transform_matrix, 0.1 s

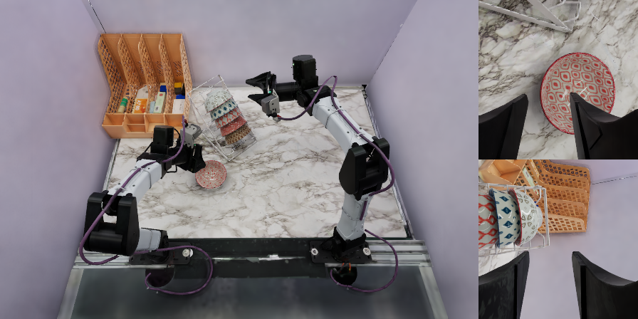R 463 -1 307, 10 97 -23, 30 19 94, 50. L 310 185 100, 50 -58 -64, -57 -78 25, 50. Camera -168 42 961, 49 -1 -87, -1 -100 0
right matrix: -0.950 0.297 0.100 0.463 0.160 0.187 0.969 -0.001 0.269 0.936 -0.225 0.307; gripper: 0.050
left matrix: 0.647 -0.573 0.503 0.310 -0.243 -0.780 -0.576 0.185 0.722 0.251 -0.644 0.100; gripper: 0.050

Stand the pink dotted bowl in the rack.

right matrix: -0.817 0.577 0.015 0.470 0.160 0.201 0.966 -0.031 0.554 0.792 -0.257 0.271
left matrix: 0.647 -0.572 0.504 0.311 -0.245 -0.782 -0.573 0.185 0.722 0.247 -0.646 0.101
